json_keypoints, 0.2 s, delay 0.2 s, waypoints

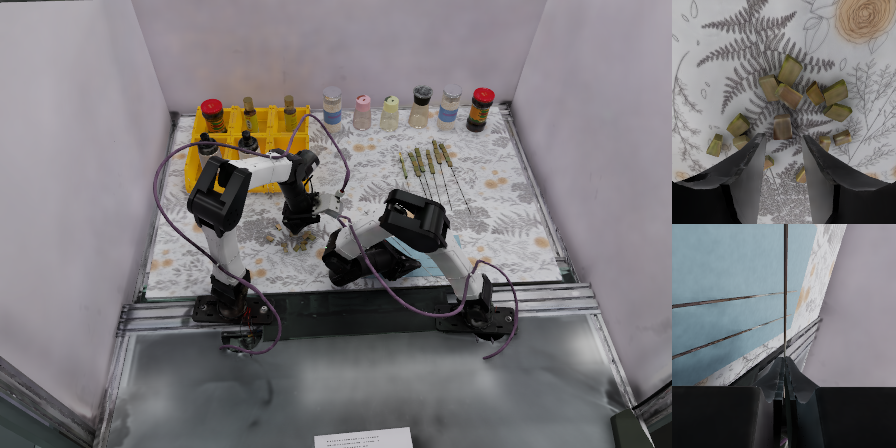R 135 -156 46, 54 -72 -43, 27 -34 90, 1. L 242 159 42, -4 -26 -97, -100 6 2, 28. Camera -593 17 1155, 61 3 -79, 4 -100 0
{"right": {"points": [70.2, -69.0, 98.1, 132.3, -152.0, 36.7, 137.9, -159.1, 55.6]}, "left": {"points": [246.2, 190.0, 158.0, 217.5, 160.4, 42.8, 265.6, 157.6, 41.6]}}

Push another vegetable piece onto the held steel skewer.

{"right": {"points": [70.5, -69.0, 97.2, 133.4, -152.3, 37.1, 138.6, -159.0, 55.2]}, "left": {"points": [242.5, 196.7, 158.6, 216.6, 167.0, 42.7, 265.7, 165.0, 42.6]}}
